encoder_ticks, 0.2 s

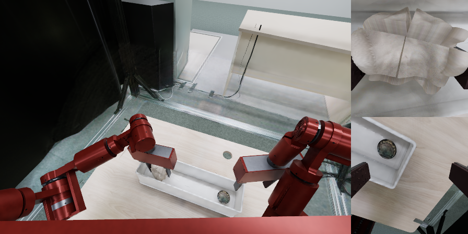R joints 124 -113 -87 -121 -43 148 -32, 300 -249 170, 0 0 -100, 7 -100 0, 93. L joints -119 -104 153 -84 -27 102 -51, 398 61 63, -5 -14 -99, -34 -93 15, 73. Torso joints 590. Base. Camera 111 3 727, 66 -1 -75, -1 -100 0
3458,762,1061,676,1562,3736,1686,93,690,869,3790,1091,1739,3209,1472,73,590,0,0,2048

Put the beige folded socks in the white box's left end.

3458,762,1061,676,1562,3736,1686,94,698,868,3790,1101,1747,3192,1479,70,590,0,0,2048
